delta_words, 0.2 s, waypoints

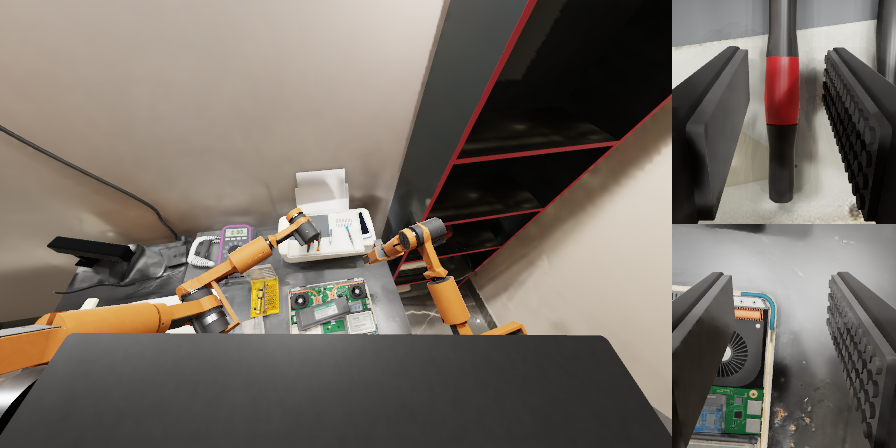R 144 753 415, -9 94 34, 97 0 24, 34. L -109 811 544, 2 93 36, 100 0 -6, 27. Base. Camera 956, 1 79 61, 100 -1 0

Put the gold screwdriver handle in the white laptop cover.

R right 0 tipaway 0 open 2 L right 1 up 14 near 1 tipaway 0 open 2
